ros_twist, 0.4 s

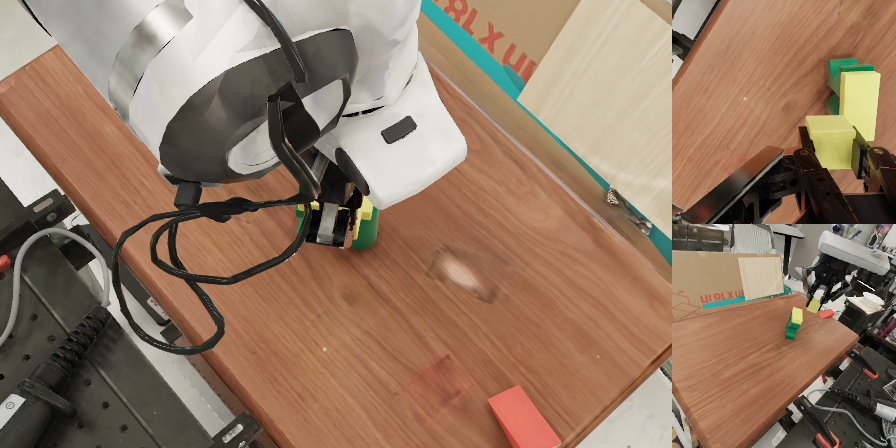R 513 -49 115, 1 0 -100, 76 65 1, 29. Camera 290 -321 812, 27 34 -90, 78 -62 0

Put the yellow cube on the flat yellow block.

twist: {linear: {x: 0.026, y: 0.040, z: -0.009}, angular: {x: 0.00, y: 0.00, z: 0.03}}
gripper: {position: 0.000}
